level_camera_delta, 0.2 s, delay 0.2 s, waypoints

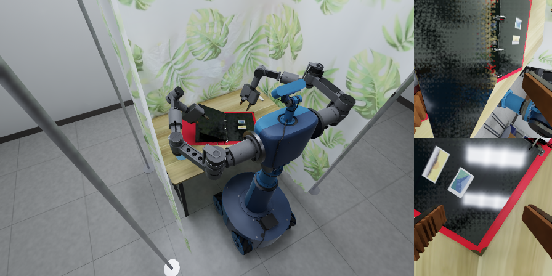R 279 1058 1161, -26 95 -18, -55 1 84, 68. L -22 1035 990, 67 74 10, 74 -68 3, 68. Camera 1166, 0 78 63, 100 0 0

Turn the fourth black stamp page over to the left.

R517512498495510492500 L493515500498502499501
